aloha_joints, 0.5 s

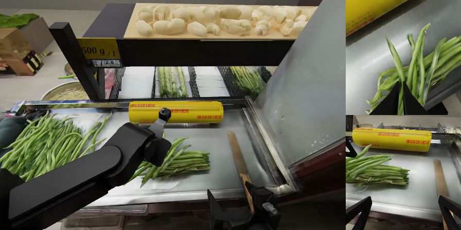R joints -4 21 -17 -113 -31 15 61, 438 -329 128, 87 14 -48, 16 -99 0, 99. L joints 70 8 -78 55 66 30 -67, 567 -149 98, 33 -21 -92, -52 -85 1, 6. Camera 367 -176 523, 61 -5 -79, -4 -100 3
[1.219, 0.143, -1.369, 0.958, 1.149, 0.522, -1.166, 0.06, -0.077, 0.364, -0.299, -1.965, -0.547, 0.258, 1.067, 0.99]

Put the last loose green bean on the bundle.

[1.205, 0.163, -1.382, 0.935, 1.147, 0.515, -1.138, 0.21, -0.077, 0.364, -0.299, -1.965, -0.547, 0.258, 1.067, 1.00]
